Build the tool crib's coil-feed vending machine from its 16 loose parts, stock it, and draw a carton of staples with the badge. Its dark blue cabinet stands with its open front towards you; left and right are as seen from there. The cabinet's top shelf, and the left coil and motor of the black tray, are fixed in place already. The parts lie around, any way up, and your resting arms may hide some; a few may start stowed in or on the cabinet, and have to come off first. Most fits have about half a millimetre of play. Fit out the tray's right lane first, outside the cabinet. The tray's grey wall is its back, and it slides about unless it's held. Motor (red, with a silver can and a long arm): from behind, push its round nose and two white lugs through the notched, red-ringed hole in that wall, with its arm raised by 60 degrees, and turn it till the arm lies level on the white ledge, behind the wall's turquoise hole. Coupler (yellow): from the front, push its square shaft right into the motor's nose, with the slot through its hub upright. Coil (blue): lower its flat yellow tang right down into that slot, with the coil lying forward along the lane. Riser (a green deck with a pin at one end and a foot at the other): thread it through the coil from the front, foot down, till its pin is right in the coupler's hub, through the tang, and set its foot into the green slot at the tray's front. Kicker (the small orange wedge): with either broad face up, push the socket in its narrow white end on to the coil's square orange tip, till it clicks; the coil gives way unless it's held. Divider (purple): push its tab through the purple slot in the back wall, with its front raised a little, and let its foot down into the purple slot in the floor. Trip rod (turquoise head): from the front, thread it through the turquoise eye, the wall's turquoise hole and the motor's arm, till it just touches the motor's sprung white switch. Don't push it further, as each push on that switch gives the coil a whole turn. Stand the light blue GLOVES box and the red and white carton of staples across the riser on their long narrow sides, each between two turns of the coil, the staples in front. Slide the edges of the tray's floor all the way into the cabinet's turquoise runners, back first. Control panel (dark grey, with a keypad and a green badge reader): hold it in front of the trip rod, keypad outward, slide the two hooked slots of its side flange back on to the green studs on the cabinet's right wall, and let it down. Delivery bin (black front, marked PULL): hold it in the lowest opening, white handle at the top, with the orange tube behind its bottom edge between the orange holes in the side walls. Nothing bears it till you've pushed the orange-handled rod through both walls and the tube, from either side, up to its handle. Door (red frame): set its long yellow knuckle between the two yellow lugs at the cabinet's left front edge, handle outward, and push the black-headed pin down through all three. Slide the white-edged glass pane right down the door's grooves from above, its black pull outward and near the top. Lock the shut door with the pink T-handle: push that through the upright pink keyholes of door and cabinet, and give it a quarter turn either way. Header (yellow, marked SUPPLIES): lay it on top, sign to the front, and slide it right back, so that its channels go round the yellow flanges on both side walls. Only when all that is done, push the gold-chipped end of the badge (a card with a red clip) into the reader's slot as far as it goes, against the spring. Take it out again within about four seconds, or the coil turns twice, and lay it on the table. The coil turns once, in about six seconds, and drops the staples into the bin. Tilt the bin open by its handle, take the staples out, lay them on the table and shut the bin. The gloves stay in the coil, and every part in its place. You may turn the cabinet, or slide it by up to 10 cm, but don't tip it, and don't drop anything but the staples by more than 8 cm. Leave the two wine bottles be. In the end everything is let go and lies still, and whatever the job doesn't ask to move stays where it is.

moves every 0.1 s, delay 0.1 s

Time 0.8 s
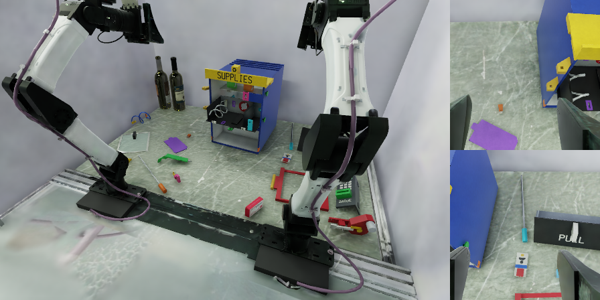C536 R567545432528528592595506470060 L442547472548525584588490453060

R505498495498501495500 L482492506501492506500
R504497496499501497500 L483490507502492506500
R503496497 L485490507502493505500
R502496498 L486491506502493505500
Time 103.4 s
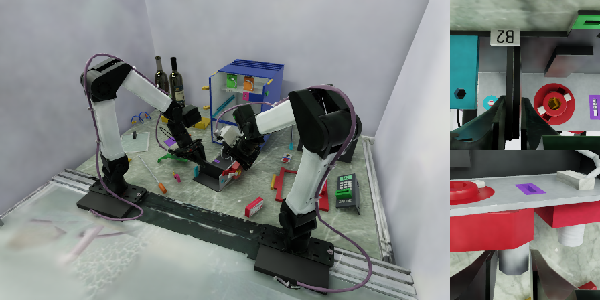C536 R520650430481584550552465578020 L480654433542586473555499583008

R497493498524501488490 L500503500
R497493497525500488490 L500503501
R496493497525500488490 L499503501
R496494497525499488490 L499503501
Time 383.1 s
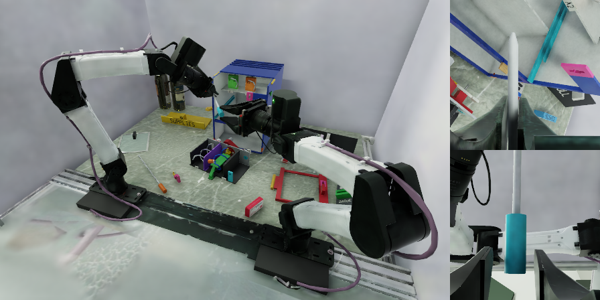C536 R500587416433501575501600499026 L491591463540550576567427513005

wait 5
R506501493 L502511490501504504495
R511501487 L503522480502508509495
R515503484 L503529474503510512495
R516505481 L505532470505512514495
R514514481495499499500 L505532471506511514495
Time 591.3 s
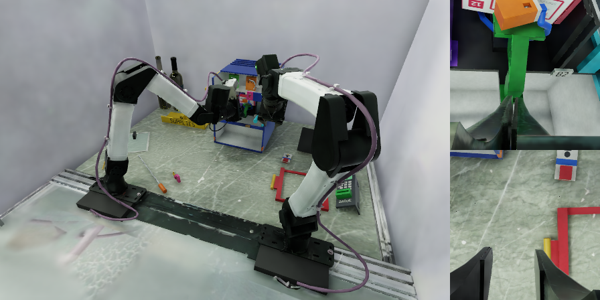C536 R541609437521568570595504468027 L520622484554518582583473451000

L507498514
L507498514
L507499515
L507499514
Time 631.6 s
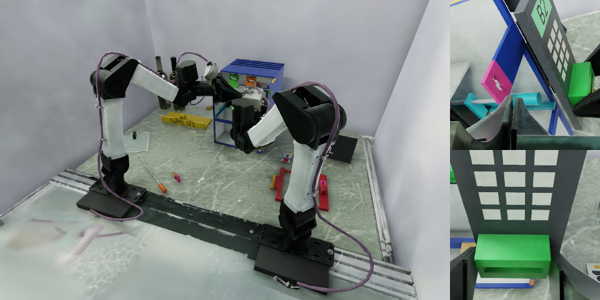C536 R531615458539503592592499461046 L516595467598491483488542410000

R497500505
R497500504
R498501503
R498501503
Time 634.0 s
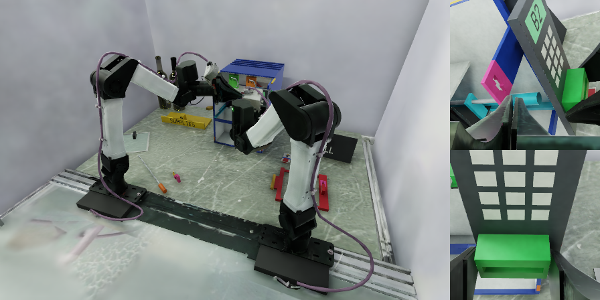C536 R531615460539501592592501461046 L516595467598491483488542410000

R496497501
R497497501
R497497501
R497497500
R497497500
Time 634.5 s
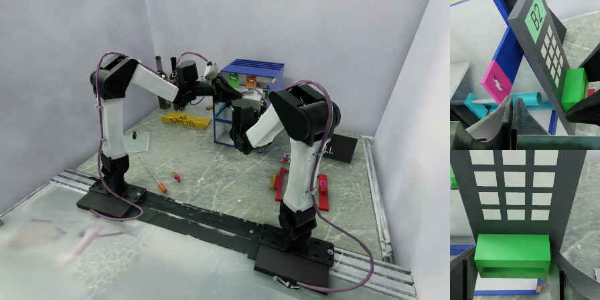C536 R531615461539501592592501461046 L516595467598491483488542410000

R497497500
R497497500
R497498500
R497498500
R497498500
R497499500
R497499500
R497499500
R497499500
R497499500
R497499500
R497499500
R498499500
R498499500
R498499500
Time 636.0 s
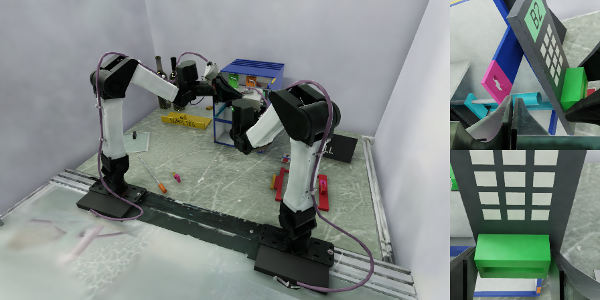C536 R531615461539500592592501461046 L516595467598491483488542410000

R498499500
R499499501
R501499501
R502499501500500501490
R504499501
R505499501500501501490
R506499502
R506499502
R506499501
R506499502
R506499502
R506499501
R505499501
R504499501
R504500500
R503500500
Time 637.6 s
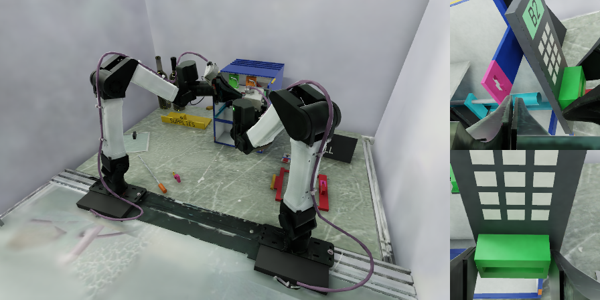C536 R531615461539500592592503461046 L516595467598491483488542410000

R502501500
hold
hold
hold
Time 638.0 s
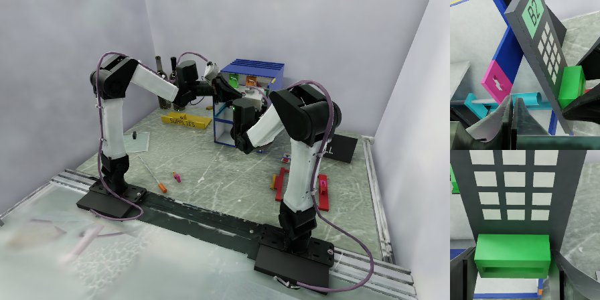C536 R531615461539500592592503461046 L516595467598491483488542410000

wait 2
R502501502
R503501505
R503501506
R504500508499500499490
R505500511
R500500500
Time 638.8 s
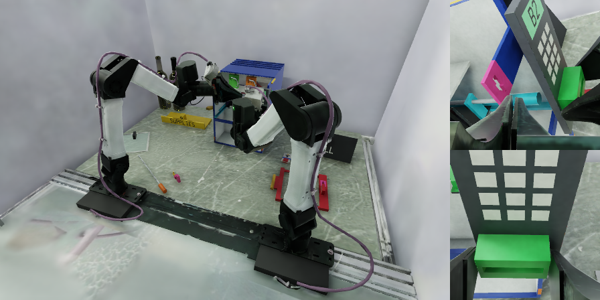C536 R531615461539501592592502461046 L516595467598491483488542410000

R500500500
R499500499
hold
R499500497499500499490
R498500494498500499490
R499500495
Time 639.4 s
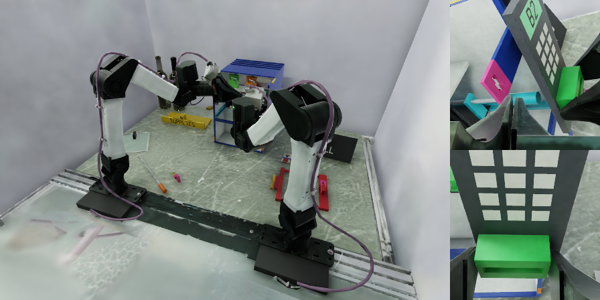C536 R531615461539502592592502461046 L516595467598491483488542410000

R500500495
R501501496
R501502497
R501502497
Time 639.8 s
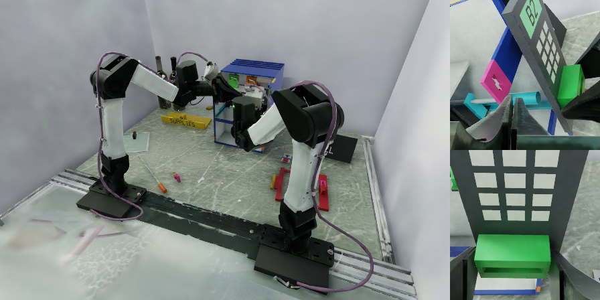C536 R531614461538503592593501462046 L516595467598491483488542410000

R501502497
R501502497
R502502497
R501502497
R501502497
R501502497
R501502498
R502502498
R502502499
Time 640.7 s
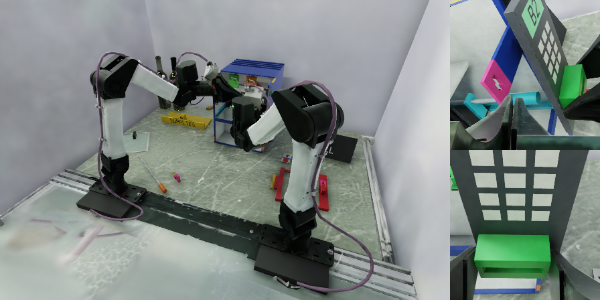C536 R531614461539503592592501461046 L516595467598491483488542410000

R502502499
R502502499
R502502499
R501502499
R501502499
R501501499
R501502499
R501502499
R501502499
R501502499
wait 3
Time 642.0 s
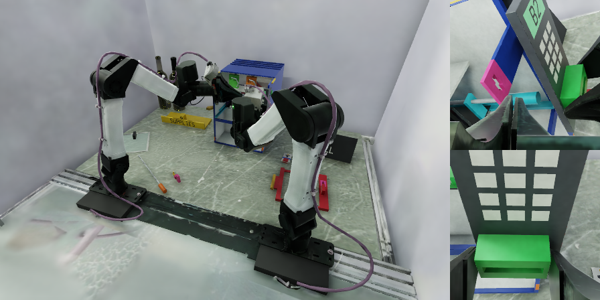C536 R531615460539503592592501461046 L516595467598491483488542410000

hold
R497500500499498499490
R494500501498497499490
R494500501498497499490
R494501501498497499490
R496501501498498499490
R496501501
R496501501
R496500502
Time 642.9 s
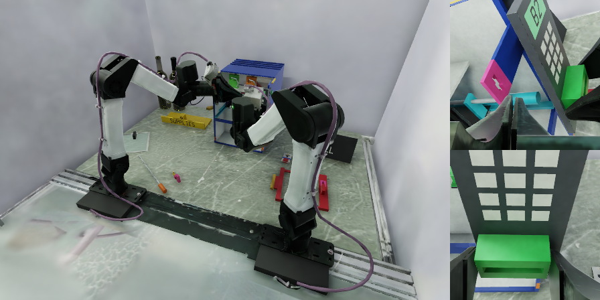C536 R531615460538503592592500462046 L516595467598491483488542410000

R497500502
R497498502
R497497502
R497497503
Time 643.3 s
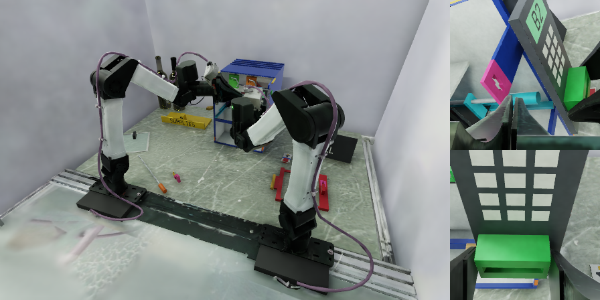C536 R531615460538504592592499462046 L516595467598491483488542410000

R497497503
R497497503
R497497503
R497497502
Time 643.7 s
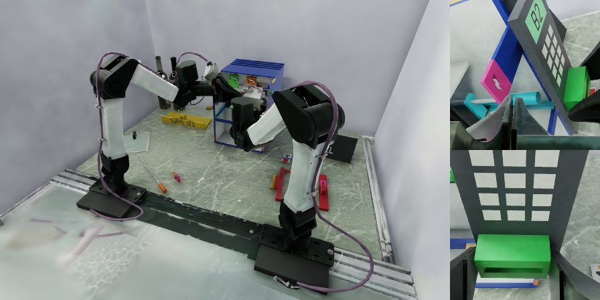C536 R531615460538505592592499462046 L516595467598491483488542410000

R497498502
R497498502
R498498502
R498498502
R496498503
R495498504502498501490
R495498505503498501490
R494499505503498501490
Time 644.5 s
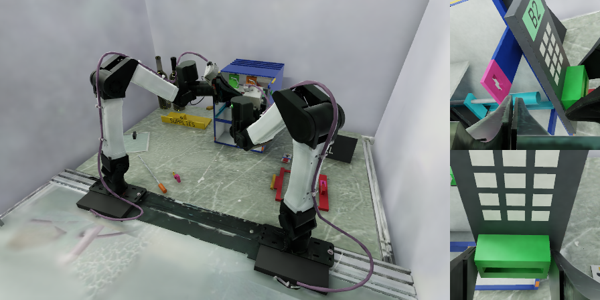C536 R531615460539504592592500461046 L516595467598491483488542410000

R493499505503498501490
R493499505503498501490
R493499504502498501490
R493499504502498501490
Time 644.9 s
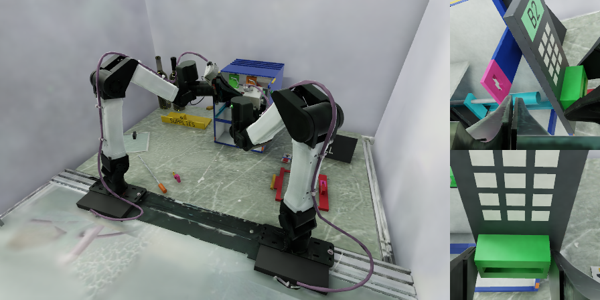C536 R531615461539504592592500461046 L516595467598491483488542410000

R493499504502497501490
R493499503502497501490
R493499503502497501490
R493499503502497502490
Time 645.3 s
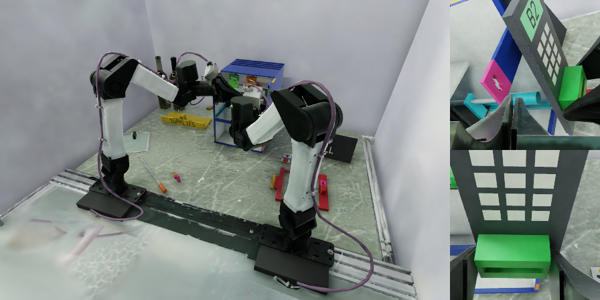C536 R531614461540503592592500460046 L516595467598491483488542410000

R493499502502497502490
R495499503502497502490
R497499503502498502490
R498499503
R500499503
R501499503502499502490
R503499504
R503499504
R502500503
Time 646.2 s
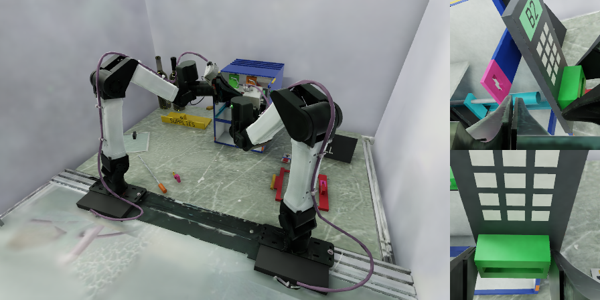C536 R531614461540503592592500460046 L516595467598491483488542410000

R502500502
R502501502
R502501502
R502501502
R501501502
hold
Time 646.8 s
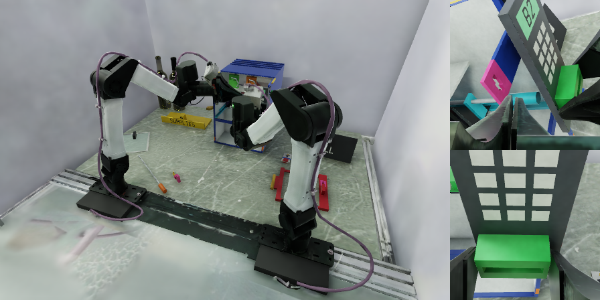C536 R531614462539502592592500461046 L516595467598491483488542410000

hold
hold
R501501503
R503501505500499501490
R503501508
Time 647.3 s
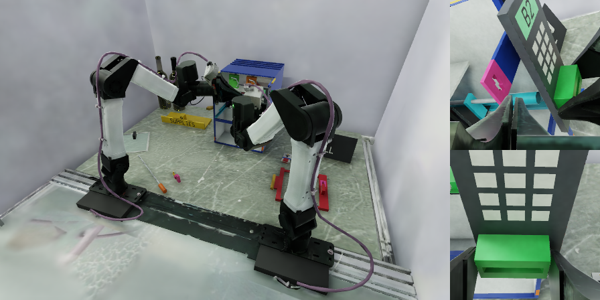C536 R531614462539502592592500461046 L516595467598491483488542410000

R502501509499498501490
R502500510
R503499509499499500490
R504499509498499500490
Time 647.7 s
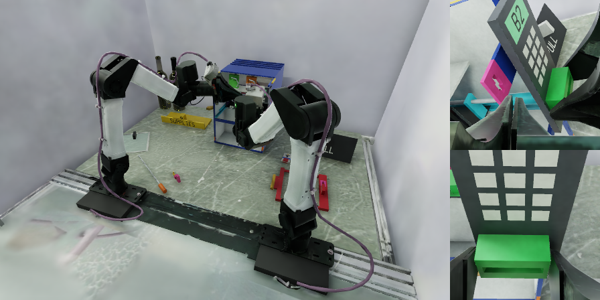C536 R533615465537502593593500463046 L516595467598491483488542410000

R503500509
R502500506
R501500504
R500500502
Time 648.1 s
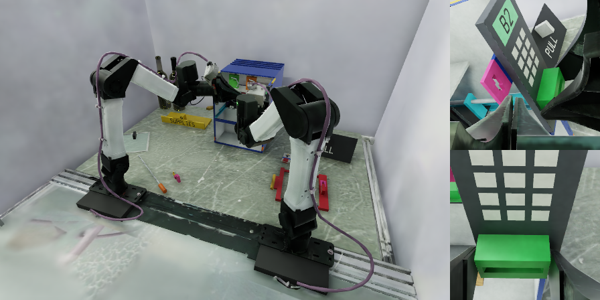C536 R533615467536503593593500464046 L516595467598491483488542410000

R500500502
R500500502
R500500502
R500500502
R500500502
R499500501
R498500501
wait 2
R499503501
R499506501
R498509501
R499511501
R499514501
R499517500
R498517500
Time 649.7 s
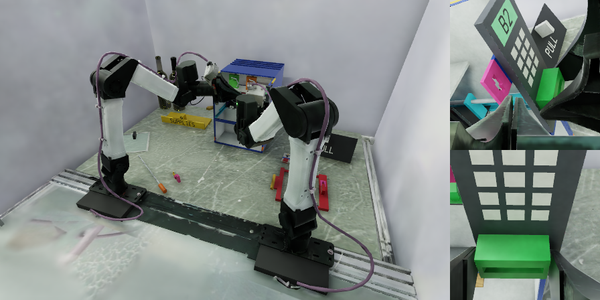C536 R534615467537502593593500463046 L516595467598491483488542410000

R498517500497498500490
R498517499497498500490
R498517499496498500490
R498517499496498500490
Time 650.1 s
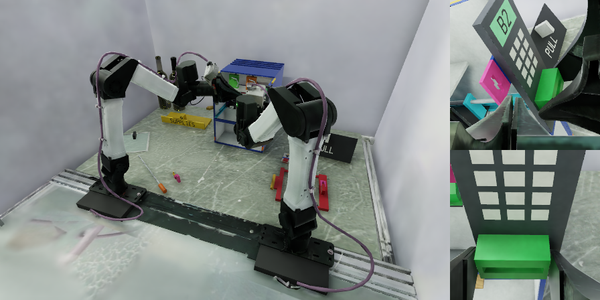C536 R534615467538500593593500462046 L516595467598491483488542410000

R498517499496498500490
R498517499496498500490
R498517499496498500490
R498514498496498500490
R497511498496498500490
R497509497496498500490
R497506497496498500490
R497503496496498500490
R497501495496498500490
R497501495496498500490
R497501496496498500490
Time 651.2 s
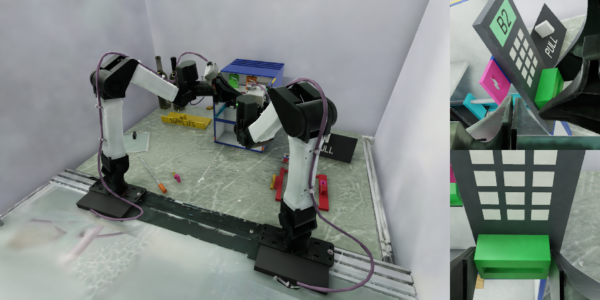C536 R534615467537501593593500463046 L516595467598491483488542410000

R497504496496499500490
R497508496497499500490
R497511496497499500490
R497514496497499500490
R497514496497499500490
R497517496497499500490
R497520496497499500490
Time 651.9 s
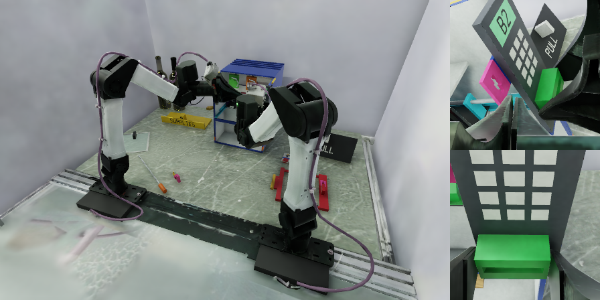C536 R534615467537501593593500463046 L516595467598491483488542410000

R497521496496499500490
R497521496496499500490
R497521496495499500490
R497521496495499501490
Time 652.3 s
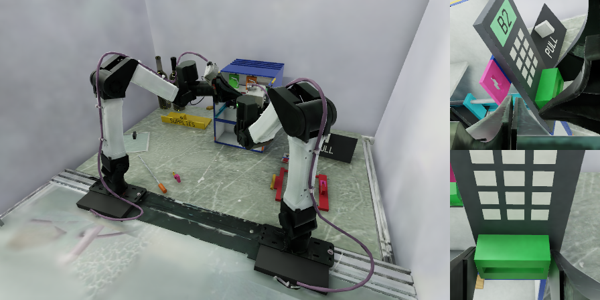C536 R534615467537500593593501463046 L516595467598491483488542410000

R497521496495499501490
R497521496495499501490
R497521496495498501490
R497521496495499501490
R497521496495498501490
R496517495495498501490
R496514495495499501490
R496511495495499500490
R496508494495499500490
R496504494495499501490
R495501494495499501490
R495501494495499500490
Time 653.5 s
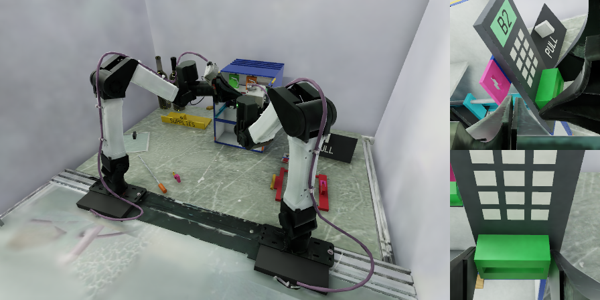C536 R534615467537500593593501463046 L516595467598491483488542410000

R496500494496499500490
R496503494497499500490
R496506494497499500490
R496509494497499500490
